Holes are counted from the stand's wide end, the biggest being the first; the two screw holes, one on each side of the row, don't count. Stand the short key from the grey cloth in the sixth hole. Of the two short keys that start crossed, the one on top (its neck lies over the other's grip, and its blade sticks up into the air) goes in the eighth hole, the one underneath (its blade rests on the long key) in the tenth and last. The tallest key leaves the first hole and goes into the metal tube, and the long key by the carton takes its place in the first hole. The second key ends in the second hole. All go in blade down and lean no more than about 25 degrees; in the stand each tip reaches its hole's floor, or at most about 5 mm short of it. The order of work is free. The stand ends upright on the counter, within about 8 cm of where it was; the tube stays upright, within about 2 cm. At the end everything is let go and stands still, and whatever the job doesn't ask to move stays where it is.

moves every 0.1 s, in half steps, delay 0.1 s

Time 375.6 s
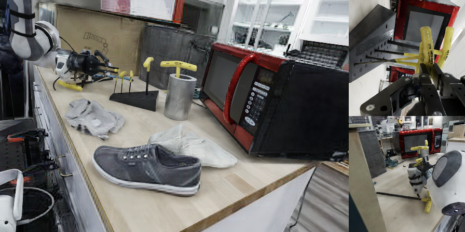C523 R449548466600502493503401516012e390445410

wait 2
R502502498502500500490
R503504495
R503506491506500499490
R500508488510500499490
R497510482518500497490
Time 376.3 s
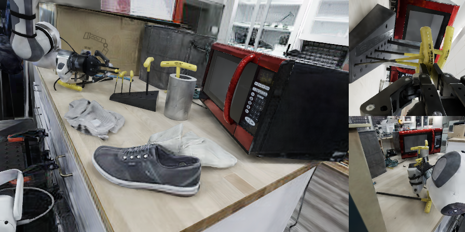C523 R449548466600501492502401514012e390446410

R494512477522500497490
R492514473523498494490
R490514473523498494490
R490512473521498495490
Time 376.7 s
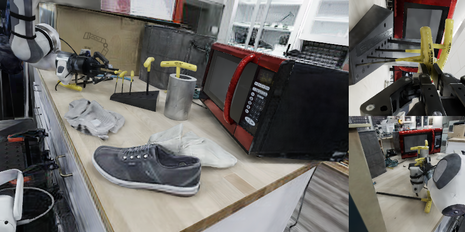C523 R449549463600500492500400504012e390446411

R488508474519498495490
R486504474519498495490
R485502478516498496490
R485502482510498499490
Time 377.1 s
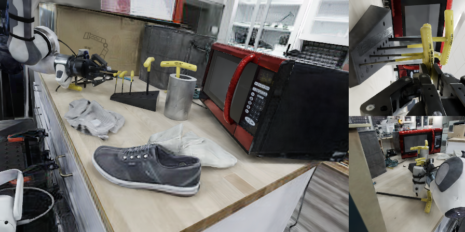C523 R449550461600498492498400493012e391447411

R486502486
R486500488
R486500490
R486500490
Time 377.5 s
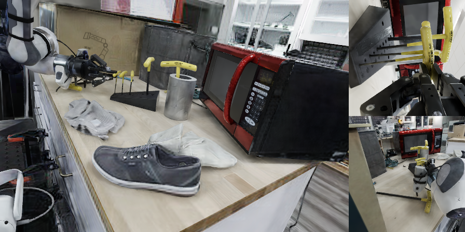C523 R449551460600498492497401490012e391447411

R487500492
R489500492
R491500493
R493500493
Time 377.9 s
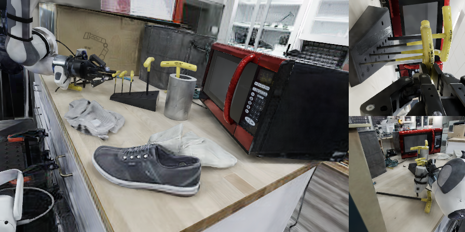C523 R448551460600497492497401489012e390447412

R495500495
R497500494
R497500496
R499500496
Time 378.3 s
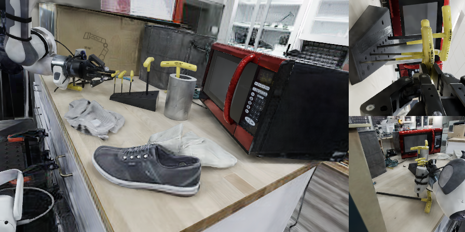C523 R448551459600497493497401490012e390447412

hold
hold
hold
hold
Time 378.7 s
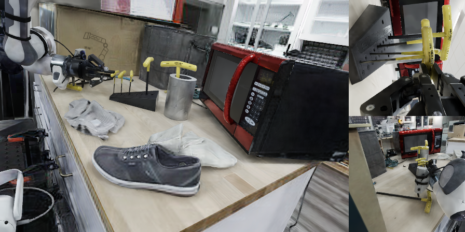C523 R447551459600498493497401490012e390446411

hold
hold
hold
hold
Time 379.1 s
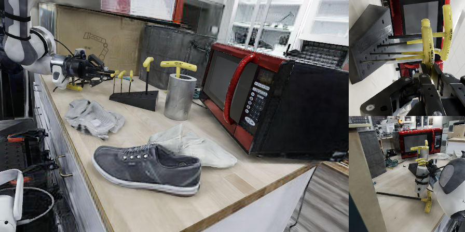C523 R447551459600498493497401489012e390446411

R502500500498500498515
R502500500498500498515
R502500500498500498515
R503492504499500496507
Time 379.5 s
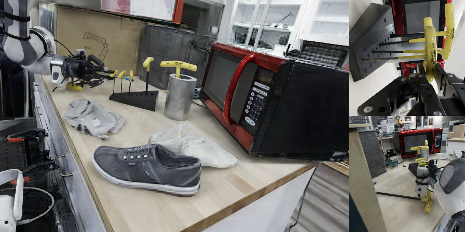C523 R447552458600499493499400490024e390446411

R503488508
R503486510
R503486510
R503488510
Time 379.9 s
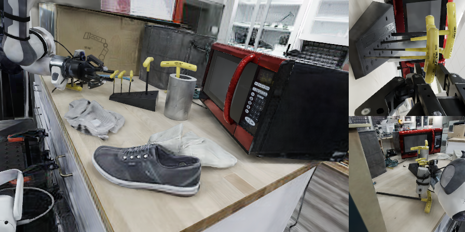C523 R447552458600499492498400491028e390446411

R501490510
R501496508
R501498506
R473498506
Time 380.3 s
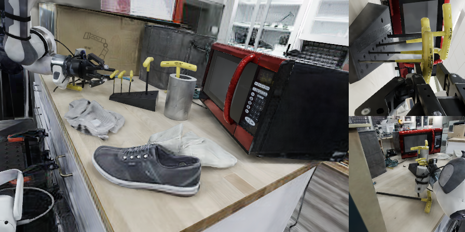C523 R448550459600498492497401490028e389446411

R444496506
R409500512523510521500
R383504514547520543500
R390506519570532562506
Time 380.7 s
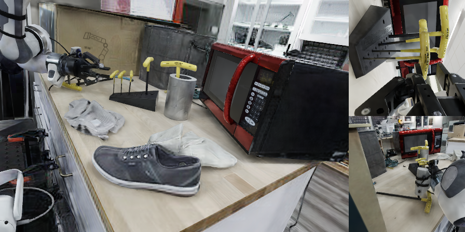C523 R440551460600502491500401487028e387445410

R408500522586540572506
R430494519592550575508
R444496515594558575500
R442500515596566572505
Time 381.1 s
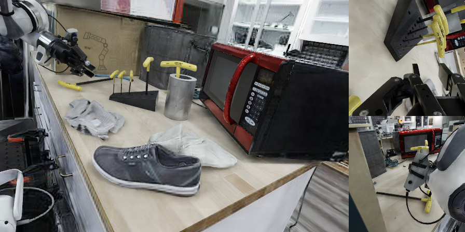C523 R425554464588542479527418449035e382438400

R434504516596572570500
R420506520593584569500
R414508521591592567500
R402512523585608564500
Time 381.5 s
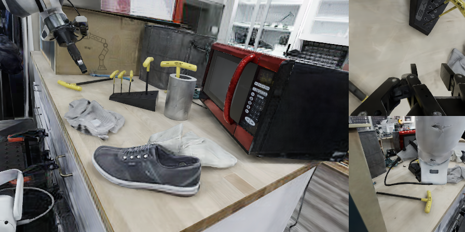C523 R414555469555581479524461411039e378432386

R393514528578620563500
R401514525561616554500
R413512523545608546500
R438508516529584534500
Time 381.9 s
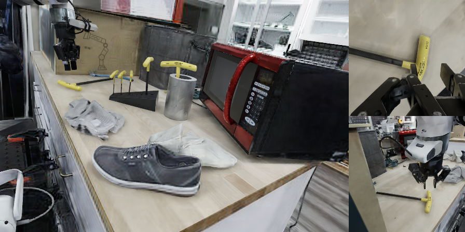C523 R398557475515598492477495403039e375430380

R455506511520564525500
R476502504512542514500
R490500498509526505500
R495498497506518501500
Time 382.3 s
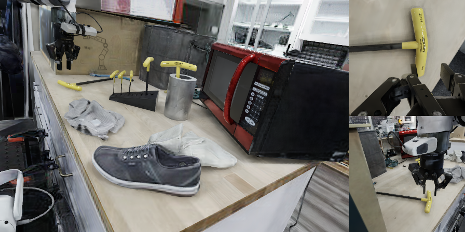C523 R391558477500600497452498412039e375430379

R497498494506514499500
R497498494506512499500
R499498494506510499500
R499496494504508499500
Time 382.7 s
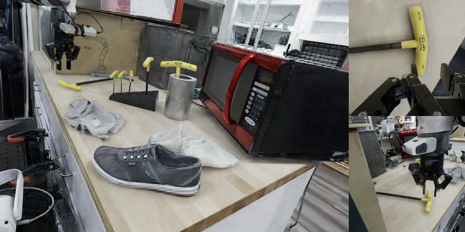C523 R390559477499600498448498414039e375430379

R501496494504506497500
R501496496
R502496498
R500498498
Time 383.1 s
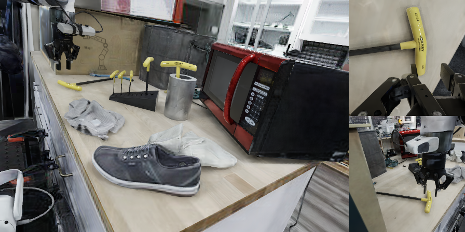C523 R390558476500600500446500416039e373429378

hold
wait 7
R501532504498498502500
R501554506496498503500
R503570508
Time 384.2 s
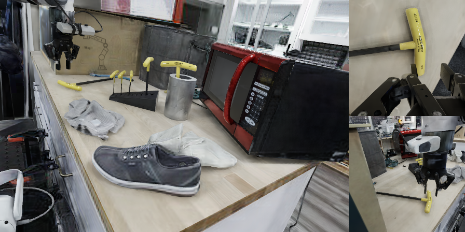C523 R390559476500600501445501416039e373429378

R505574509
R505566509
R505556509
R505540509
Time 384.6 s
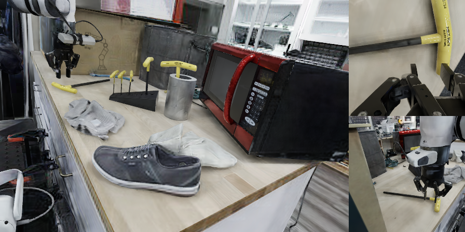C523 R390568476499600499446499416039e378431384

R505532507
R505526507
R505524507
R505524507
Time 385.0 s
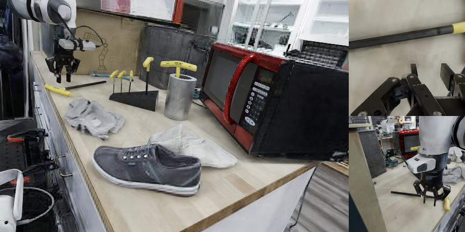C523 R390572476499600499446499416039e381432387

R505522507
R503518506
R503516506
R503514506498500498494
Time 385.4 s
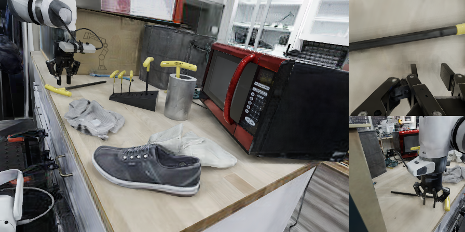C523 R390575476499600499446498416039e383433389

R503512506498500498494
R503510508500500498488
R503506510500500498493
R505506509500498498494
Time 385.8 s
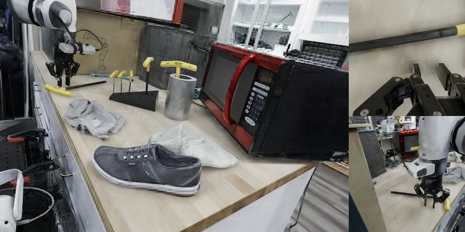C523 R390576476499600498446498416029e383433389

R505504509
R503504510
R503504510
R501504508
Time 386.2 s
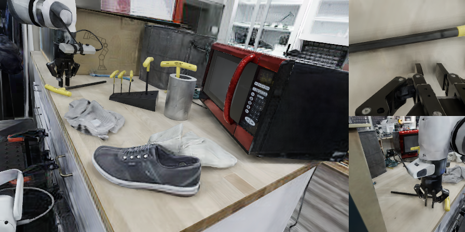C523 R391576476500600498446498416026e383433390

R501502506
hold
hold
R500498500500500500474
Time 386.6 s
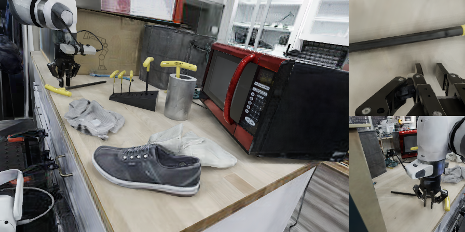C523 R391577477499600498446498416025e384434391

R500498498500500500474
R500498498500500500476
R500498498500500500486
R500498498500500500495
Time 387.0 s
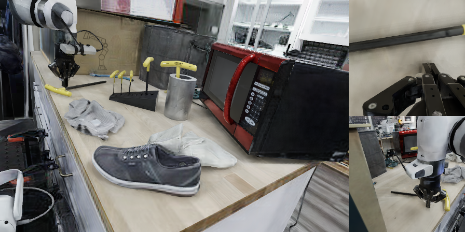C523 R391577477499600498446498416003e384434391

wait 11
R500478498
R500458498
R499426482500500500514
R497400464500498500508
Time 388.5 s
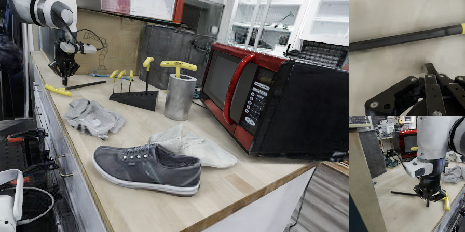C523 R391574478499600499445498416001e383433389

R495406426500496498524
R496424391501494496515
R498450377501492496527
R496466377501492494519
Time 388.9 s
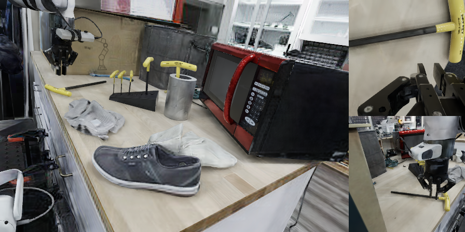C523 R390562471498600499445498416023e373429377

R498476403501494496515
R499482425501496496506
R499488454
R500492472
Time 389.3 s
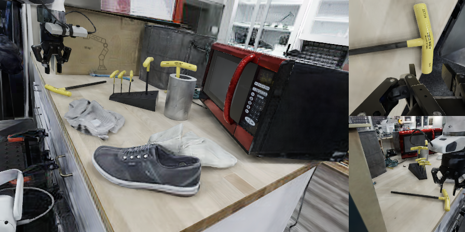C523 R389559458500600500446500416042e363429364

R499496482
R498500488
R499500490
R497500492
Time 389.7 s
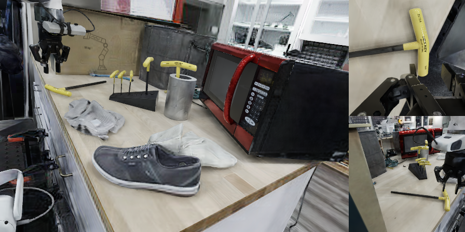C523 R389558457502600500446501416041e361429361

R497500492
R499498494
R499498496
hold
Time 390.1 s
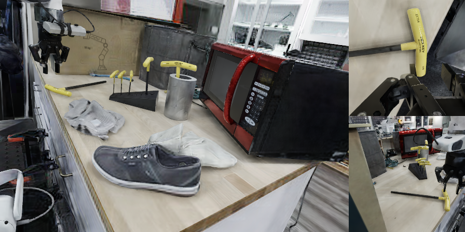C523 R389558456500600500448500415041e361429360

hold
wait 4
R501530504498500502500
R499554504
R499568508497500505500
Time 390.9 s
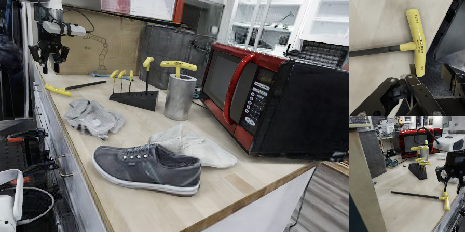C523 R389559455500600499448500415041e361429360

R500574512
R500570516
R503562518
R504548516
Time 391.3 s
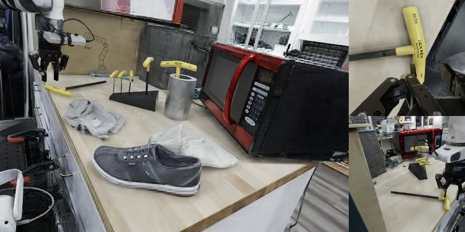C523 R388567454498600498448497415041e365428366

R506540515
R506534513
R506532513
R504532514
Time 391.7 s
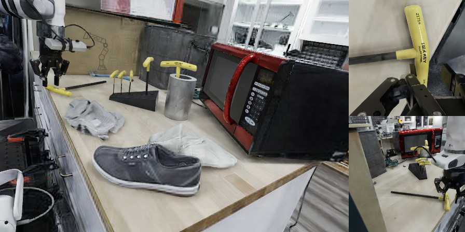C523 R388571455497600498449497414041e369428371

R504528514
R504526512502502498494
R504524512502502498495
R504522512502504498493
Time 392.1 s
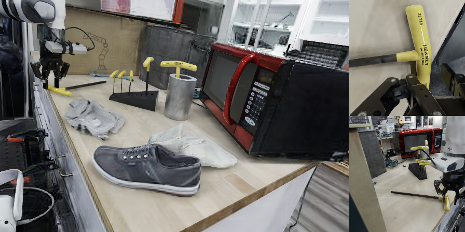C523 R388574455497600498449497414038e370429373

R504520512
R502518512502504498490
R502516512502502498493
R502514512502502498493
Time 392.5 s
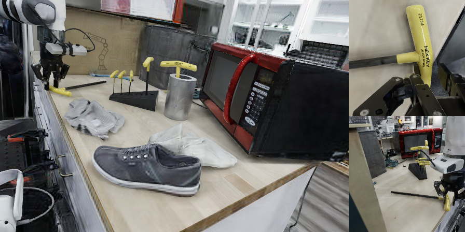C523 R389575455497600498449497414029e371429374

R501514510
R501514510
R501512508
R501508508
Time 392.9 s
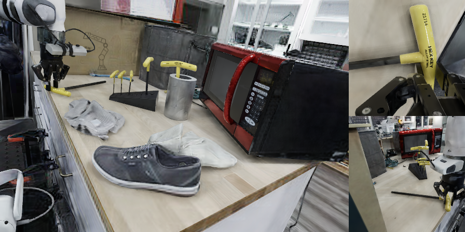C523 R389576455498600498448498414025e372429375

R501504506
R501498506
R501498504
R499498504500500500475
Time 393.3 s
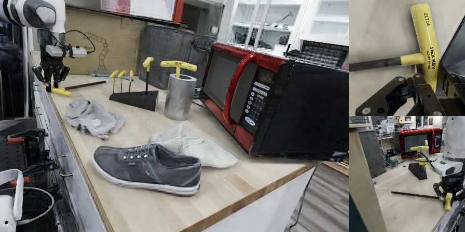C523 R389577456498600499448498415025e373429376

R501498504500500500475
R500498502498500500477
R500498502498500500478
R500498502498500500478
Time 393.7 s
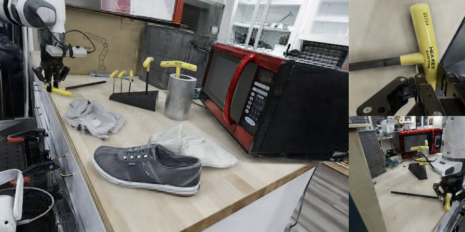C523 R389577456498600499448498415022e373429377

R500498500498500500478
hold
hold
R499498496
R499498496
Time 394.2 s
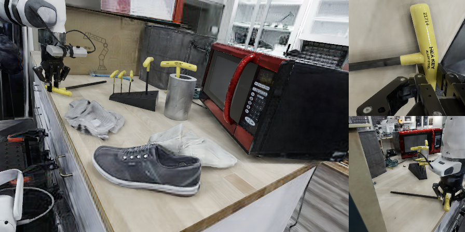C523 R389577457498600498448498415022e373429377

R499498496
hold
hold
hold
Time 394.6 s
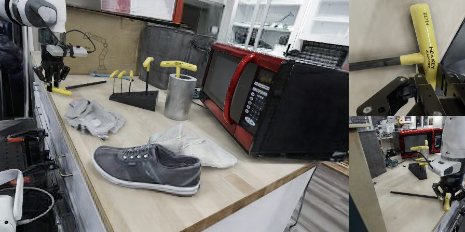C523 R389576457498600498448497415022e373429377

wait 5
R505474493
R508448487
R535406493495484481490
R561368505490470463490
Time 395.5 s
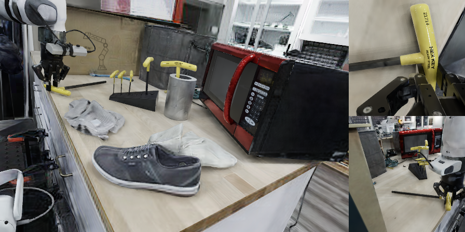C523 R389574455498600495448495415022e371429375

R590352523483452442490
R605350537475442431490
R606360545466438424490
R603372551460438425490
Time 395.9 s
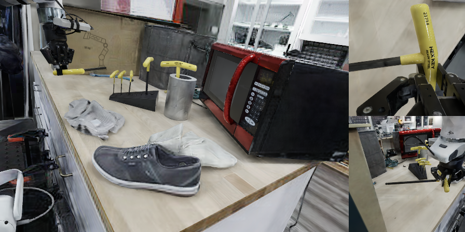C523 R402555455529595485469495405022e364429367

R604378559453440430490
R607384569448440435490
R611392578441444446490
R616402586435448455490
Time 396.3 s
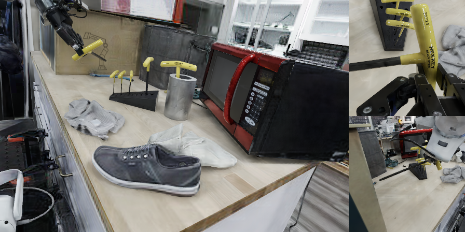C523 R420534460570569480495477403022e364429370

R619414591430456468490
R622422595430462476490
R624430597429466484490
R626432596427470489490
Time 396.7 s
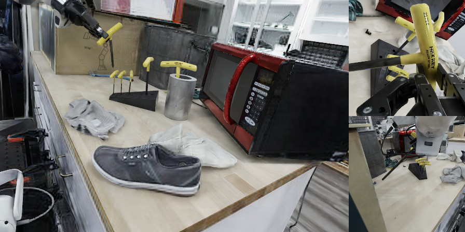C523 R439517470588542479506445417022e373430380

R627432594426472489490
R627432594424474489490
R627434592422476490490
R627434592419478488490
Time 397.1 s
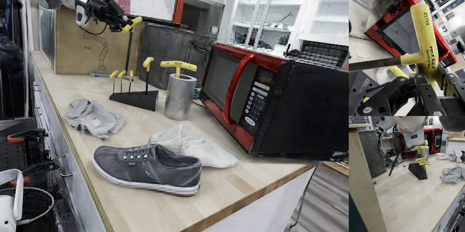C523 R459503481595524479508418444022e384433389

R629436590417482488490
R631436587417484486490
R634450546424492491490
R637464508432500494490
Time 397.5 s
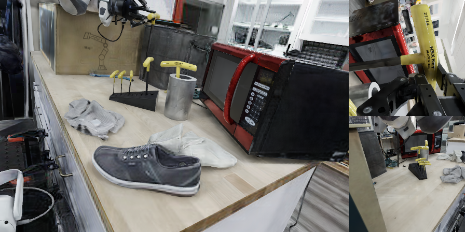C523 R479490491598505482502402480022e393437395

R614496448450510502490
R589518408466514505490
R527536409479508507490
R472544419485502506490
